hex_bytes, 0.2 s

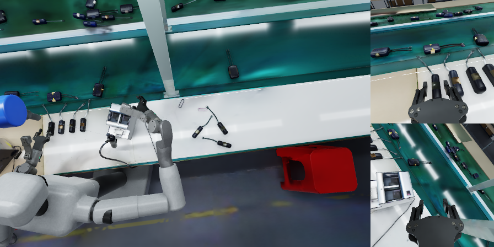R -251 1110 273, -53 61 59, 42 -42 81, 50. L -856 1341 153, 1 42 91, 100 1 -1, 42. Camera 1412, 0 99 15, 100 0 0

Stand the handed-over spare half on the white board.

8008008008008008004DB8FC7EE7DE8058A080368B
